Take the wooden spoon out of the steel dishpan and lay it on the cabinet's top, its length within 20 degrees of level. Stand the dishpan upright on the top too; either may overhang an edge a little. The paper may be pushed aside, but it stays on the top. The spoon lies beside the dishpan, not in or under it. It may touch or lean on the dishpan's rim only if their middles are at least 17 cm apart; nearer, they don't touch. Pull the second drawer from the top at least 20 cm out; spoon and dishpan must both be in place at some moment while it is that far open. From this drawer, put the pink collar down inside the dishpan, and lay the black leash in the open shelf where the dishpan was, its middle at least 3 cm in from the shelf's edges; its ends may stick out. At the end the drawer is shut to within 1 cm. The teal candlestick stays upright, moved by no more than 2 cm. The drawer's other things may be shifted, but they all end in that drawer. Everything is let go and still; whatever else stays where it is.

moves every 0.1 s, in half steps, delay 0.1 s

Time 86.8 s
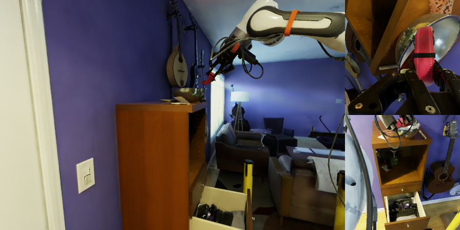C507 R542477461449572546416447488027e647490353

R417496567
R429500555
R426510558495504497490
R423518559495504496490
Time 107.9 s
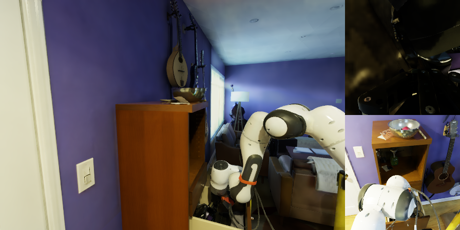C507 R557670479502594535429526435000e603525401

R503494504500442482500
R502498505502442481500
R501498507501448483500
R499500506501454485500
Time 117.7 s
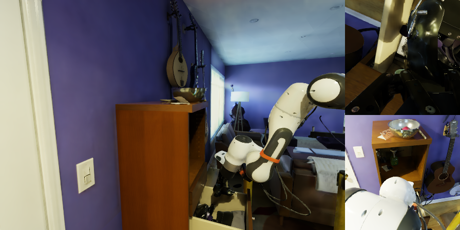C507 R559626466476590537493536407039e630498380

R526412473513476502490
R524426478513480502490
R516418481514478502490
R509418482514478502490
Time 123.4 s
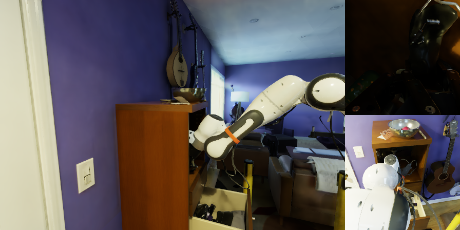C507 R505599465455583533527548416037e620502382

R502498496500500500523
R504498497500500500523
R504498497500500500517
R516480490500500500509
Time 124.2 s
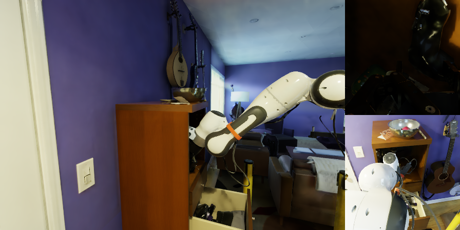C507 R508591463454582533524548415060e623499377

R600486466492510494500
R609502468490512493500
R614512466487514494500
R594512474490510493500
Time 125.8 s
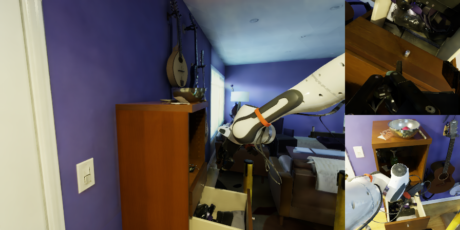C507 R557596451468591525499527404060e638490347

R577534482489512499500
R580538481487514498500
R589544480486514498500
R574536484489512499500
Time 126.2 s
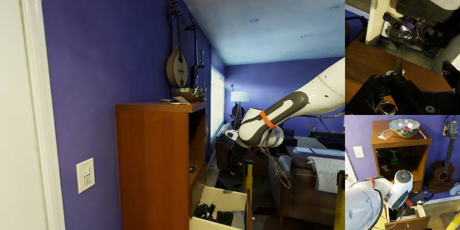C507 R567601449472593522492521403060e640490345

R574536484489512499500
R577538482489512499500
R585542479487514498500
R572534483489512499500
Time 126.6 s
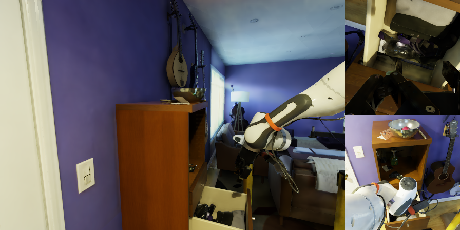C507 R578607447474595519485516402060e641490344

R572536483489512499500
R575540483489512499500
R582546482487514498500
R568538484491512500500
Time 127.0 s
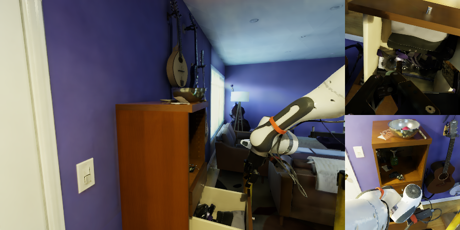C507 R587613446477596516478511403060e642490343

R560548486492510503500
R552560489491510505500
R553576492493512505500
R543566498496508503500
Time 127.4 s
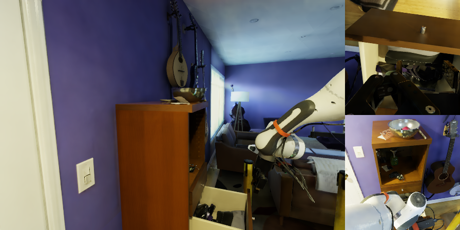C507 R596619443477597513471506404060e643490345

R527578504498506504500
R512588508499506506500
R505602509501506507500
R505588509
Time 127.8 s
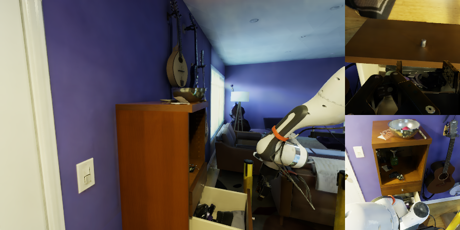C507 R600630442474596512465503406060e641491354

R504594511501502503500
R496596518502502505500
R494586522504502506500
R487570527
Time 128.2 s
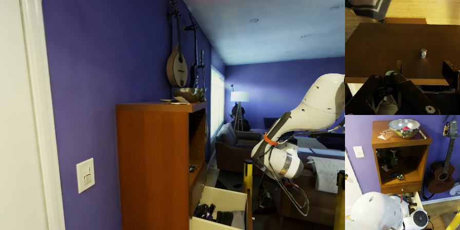C507 R599641441471595512463501407060e637492364

R478552532504500502500
R472532531
R469520527504500500500
R473514525
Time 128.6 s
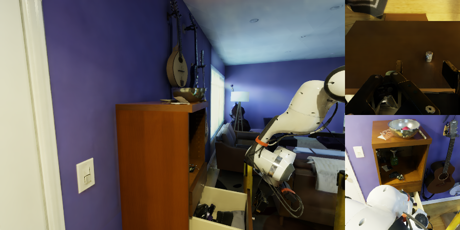C507 R595647444467594513462499408060e632495374

R474512523504502500500
R455510529505502503500
R436508536505500504500
R417508544506500505500
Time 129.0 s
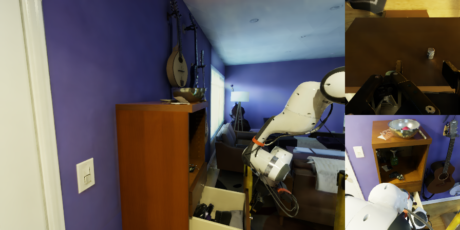C507 R591647446466593514461499408060e630496376

R403508551505500507500
R405508550505500507500
R403510551505500507500
R403510551505502507500
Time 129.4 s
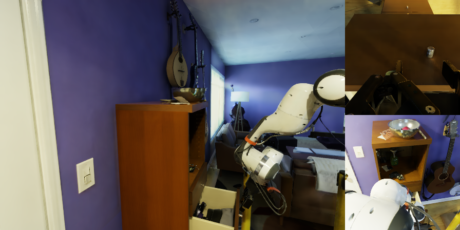C507 R580646450462592515462499407060e627498379

R413512547505502507500
R411512548505502507500
R407514551505502507500
R420514546505502507500
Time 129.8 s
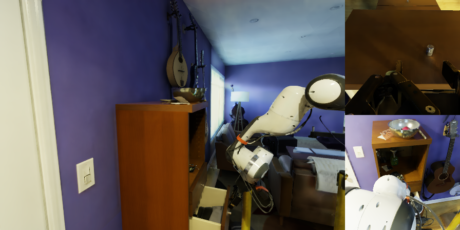C507 R567646456458589516463499407060e623502384

R416516546505504507500
R412516549505504507500
R431516542506502505500
R427516542506502505500
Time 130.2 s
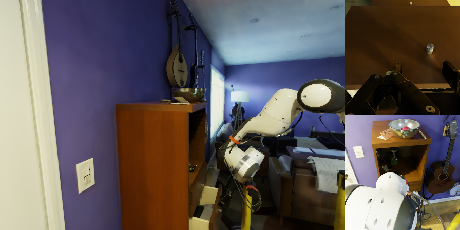C507 R555646460454587517462498408060e620505388

R428518543506502505500
R439518540507500503500
R443518537507500503500
R451518534508500502500
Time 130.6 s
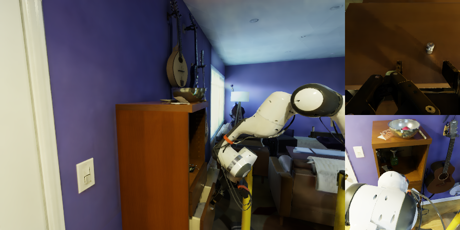C507 R546646464450585518462497408060e616508391

R456518532506500501500
R467518528
R473518525
R476518522
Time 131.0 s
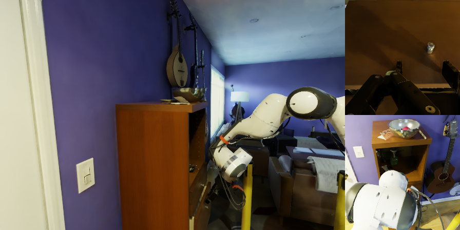C507 R541646466449584519462498407060e614511393

R479518521
R481518522
R479518521
R481518522
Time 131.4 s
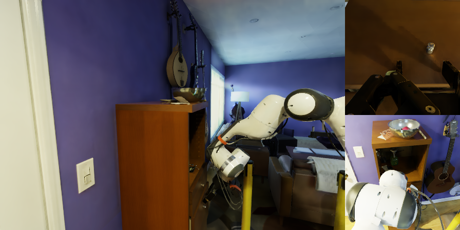C507 R538646467448583519463498407060e613512394

R484518519
R490518515
R496518513
R498518514
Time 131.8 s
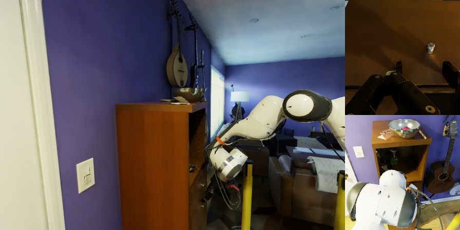C507 R536646468448583519463498407060e612513394

R498518514
R498518514
R497516512
R496512509
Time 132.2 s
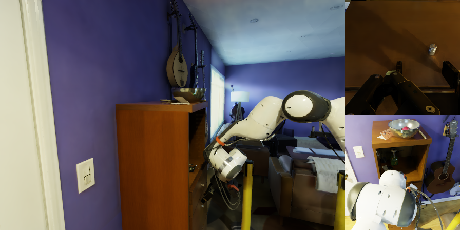C507 R537647469450584520462499407060e612513395

R495506506
R496500505
R495496502
R495494502
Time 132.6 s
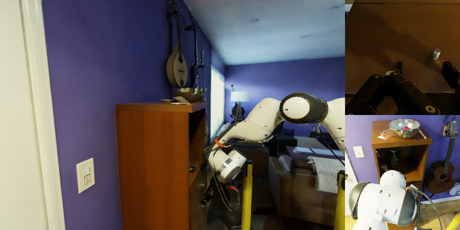C507 R537649470451585521461500408060e611514395

R493494501
R493494501
R510476494
R525458485
R551432473
R573406459
R586400446
R593406436
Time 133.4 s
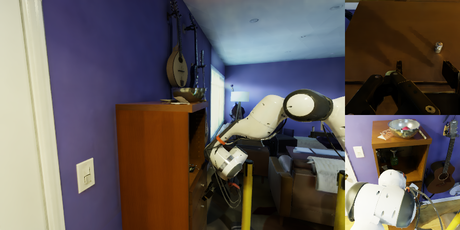C507 R539643471451584523461502408060e613511392

R578434440495498502500
R561460447493498501500
R546482455493498501500
R536494462493498501500
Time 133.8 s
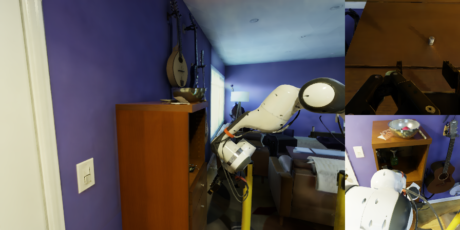C507 R546633467451584523461503408060e619503384

R532498466493498501500
R530496470495498502500
R527492475
R520492481
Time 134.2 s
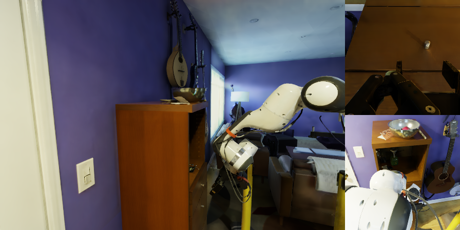C507 R549633465450584521461500408060e620502383

R510494485
R503498490
R497502496
R496504500
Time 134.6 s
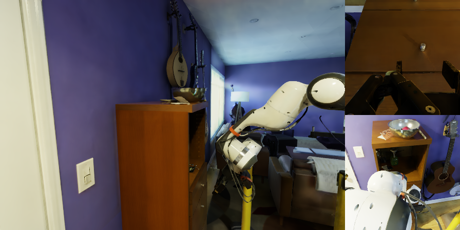C507 R551632463450584521461499408060e622501381

R497504505
R498504508
R498504508
R497504507
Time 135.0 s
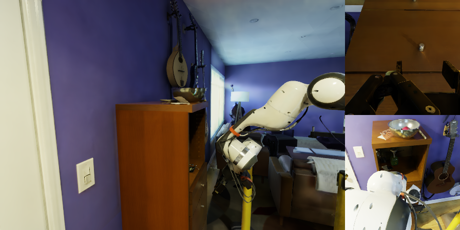C507 R551632462450584520462500408060e622500381

R496504505
R495504506
R495504506
R495504506
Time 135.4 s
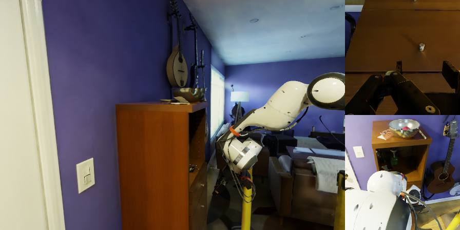C507 R551632462450584521462500408060e622500381

R497504505
R498504504
hold
hold
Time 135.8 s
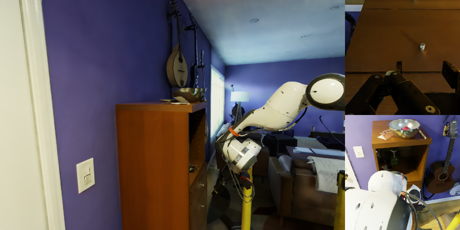C507 R550633463449584520462499408060e622501382

hold
hold
hold
hold
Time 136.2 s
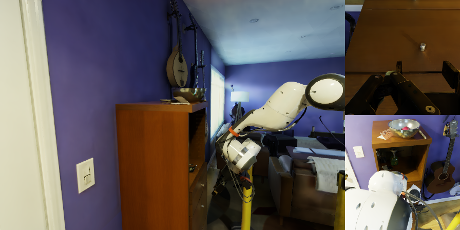C507 R550633463449584520462499408060e622501382

hold
hold
hold
hold
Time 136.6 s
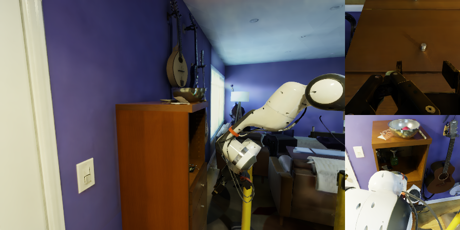C507 R550633463450584521462500408060e622501382

hold
hold
hold
hold
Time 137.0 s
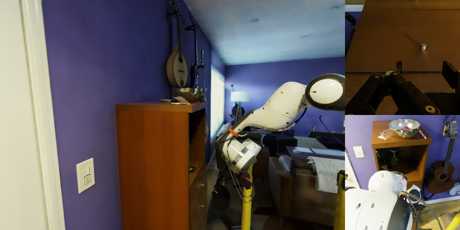C507 R550633463450584521462500408060e622501382

done
